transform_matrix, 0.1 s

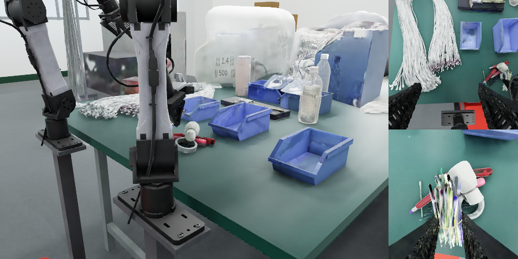R 241 -3 80, 34 6 -94, 17 -99 -1, 35. L 279 300 313, 48 -2 -88, -3 -100 1, 94. Camera -289 -683 357, 63 70 -33, 74 -67 0
right matrix: 0.926 0.167 0.339 0.241 0.154 -0.986 0.065 -0.003 0.345 -0.008 -0.939 0.080; gripper: 0.035
left matrix: 0.879 -0.032 0.475 0.279 -0.023 -0.999 -0.024 0.300 0.476 0.010 -0.879 0.313; gripper: 0.094

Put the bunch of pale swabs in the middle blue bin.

right matrix: 0.928 0.167 0.335 0.236 0.157 -0.986 0.056 -0.009 0.339 0.000 -0.941 0.112; gripper: 0.029
